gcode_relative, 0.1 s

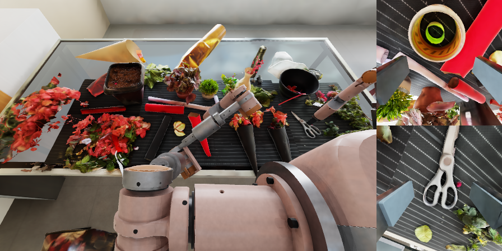R 445 -331 79, 0 0 -100, 59 -81 0, 70. L 439 221 100, 26 21 -94, -63 77 0, 78. Camera 8 320 757, 50 2 -87, 2 -100 -1

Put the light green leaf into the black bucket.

T1 G91 G1 X-21.7 Y-10.7 Z-3.6 A0.7 B-0.1 C1.1 S70.2
T2 G91 G1 X0.0 Y0.0 Z0.0 A0.0 B0.0 C0.0 S77.0
